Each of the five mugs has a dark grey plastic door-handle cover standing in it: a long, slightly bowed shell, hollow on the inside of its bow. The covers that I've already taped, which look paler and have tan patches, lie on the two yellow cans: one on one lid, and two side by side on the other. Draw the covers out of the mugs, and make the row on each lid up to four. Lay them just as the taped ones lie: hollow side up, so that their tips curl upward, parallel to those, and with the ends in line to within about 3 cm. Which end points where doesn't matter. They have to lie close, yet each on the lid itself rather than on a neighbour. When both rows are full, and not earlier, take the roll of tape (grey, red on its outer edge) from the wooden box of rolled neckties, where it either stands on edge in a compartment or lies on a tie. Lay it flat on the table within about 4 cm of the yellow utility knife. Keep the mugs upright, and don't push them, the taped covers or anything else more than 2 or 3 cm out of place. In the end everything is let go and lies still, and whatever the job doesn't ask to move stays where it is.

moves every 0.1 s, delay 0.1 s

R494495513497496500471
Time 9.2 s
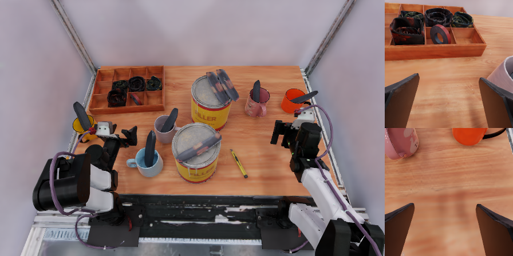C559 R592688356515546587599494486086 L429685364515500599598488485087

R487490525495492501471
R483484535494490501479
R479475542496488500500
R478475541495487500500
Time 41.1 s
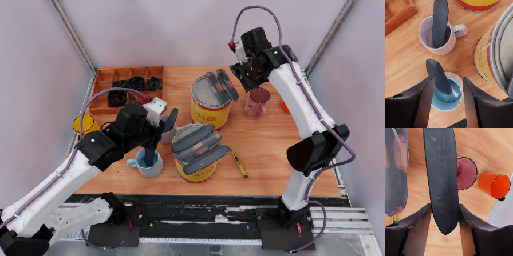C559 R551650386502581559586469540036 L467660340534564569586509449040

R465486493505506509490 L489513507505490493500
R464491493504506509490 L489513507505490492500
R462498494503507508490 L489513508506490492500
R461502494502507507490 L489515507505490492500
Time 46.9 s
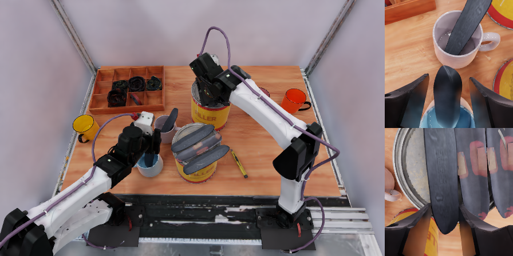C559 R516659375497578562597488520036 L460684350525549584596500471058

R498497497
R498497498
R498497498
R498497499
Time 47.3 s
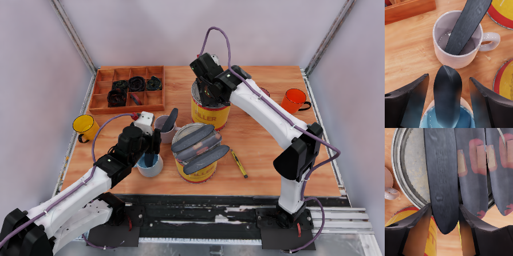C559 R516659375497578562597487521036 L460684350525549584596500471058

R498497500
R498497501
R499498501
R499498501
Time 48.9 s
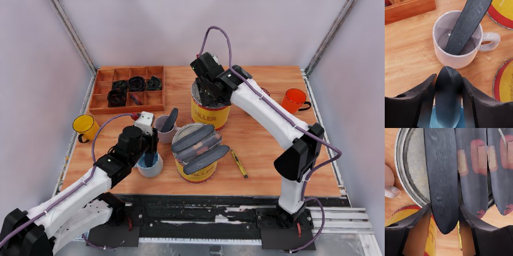C559 R516658374494578562596488524036 L460684350525549584596500471036

R499504501500496499490 L500500500500500500465
R499508501 L500500500500499500465
R500509501
R500509501
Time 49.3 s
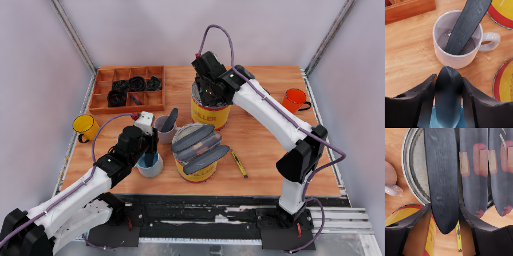C559 R515657374492577563595488527036 L460684350525549584596500471036

R500508501
R500505501
R500503501
R500502501
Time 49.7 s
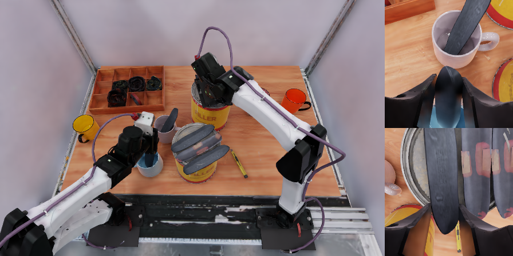C559 R515658374492578562595487529036 L460684350526549584596500471036

R501502500
R501502500
hold
hold
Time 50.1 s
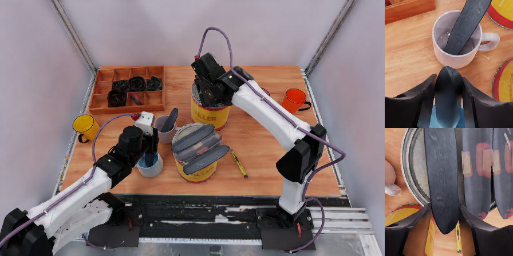C559 R515659374492578562595487529036 L460684350525549584596500471036

hold
R503501502
R506500503
R506500503
R505500502
hold
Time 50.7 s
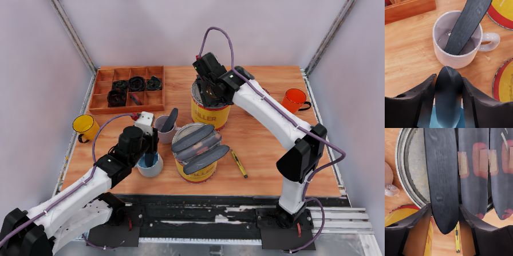C559 R516659375492578562595487528036 L460684350525549584596500472036

hold
R500498499
R500498499
R500498499
R500498499
R500498499
R500498499
R500498499
R500498499
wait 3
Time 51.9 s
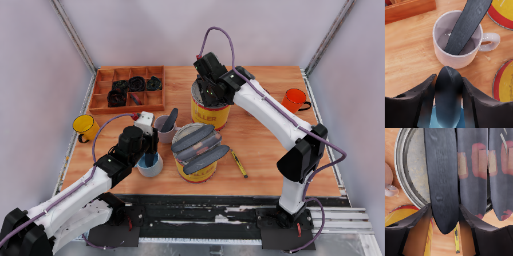C559 R517659375492578562595487528036 L460684350525549584596500472036

hold
hold
R500500500500500500514
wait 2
R500500500500500500493
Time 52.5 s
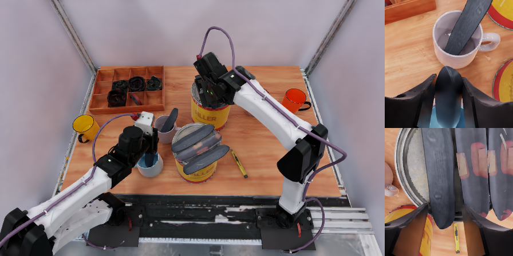C559 R517659375492578562595487528048 L460684350525549584596500472036

R500500500500500500491
R500500500500500500493
hold
hold
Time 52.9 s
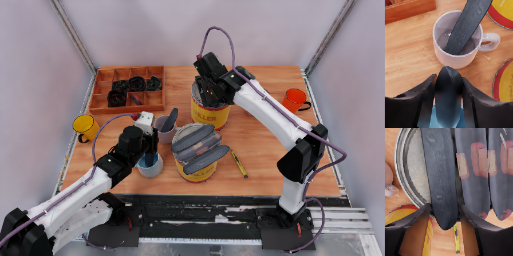C559 R517659375492578562595487528041 L460684350525549584596500472036

hold
R500492497 L501490496501504495490
R500485495 L503480491502507490490
R502472489 L504468491504509485490
R504460484 L504460493505510482490
R500466478500498507500 L506457497504512481490
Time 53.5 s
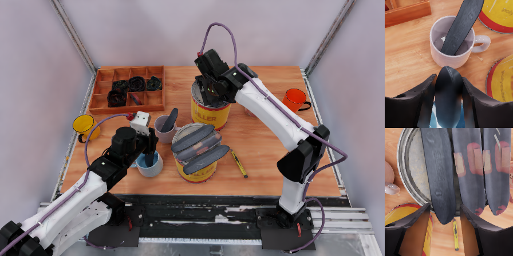C559 R517654374491577563595488528041 L460679349533544584594493467036

R495478471500495513500 L509454500503513481490
R490489467500493519500 L512448502503515480490
R484490468501492524500 L514446502503516480490
R475486475504491528500 L514446502503516480490
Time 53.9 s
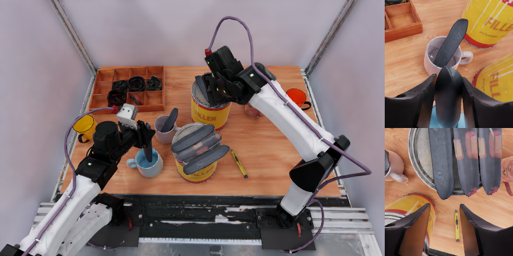C559 R520646366482576563595496532041 L460665350546532583589479459036

R470485478504490530500 L515448502503516480490
R469486479504489530500 L516448501503515480490
R469486479504489531500 L516444501504515480490
R471484479504489531500 L515440502505514480490
